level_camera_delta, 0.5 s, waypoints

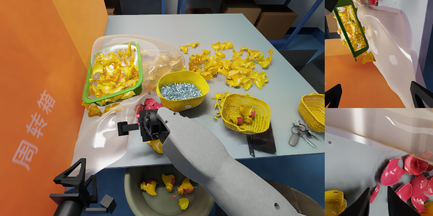R -55 497 263, -26 88 39, -15 -44 89, 22. L -215 458 93, 0 32 95, 1 95 -32, 89. Camera 537, 1 82 58, 100 -1 0

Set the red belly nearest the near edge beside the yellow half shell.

R487524510501499500499 L500500500500500500501
